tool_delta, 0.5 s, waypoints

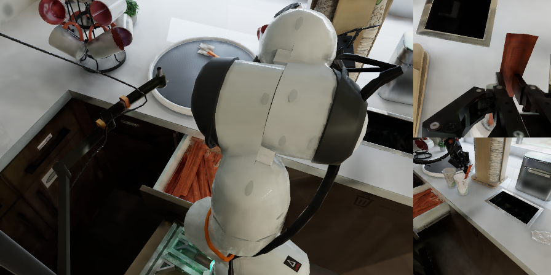R 372 692 675, 55 83 -11, -22 2 -97, 17. Camera 855, -1 78 63, 100 1 0

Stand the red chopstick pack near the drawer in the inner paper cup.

R497498503499497498483
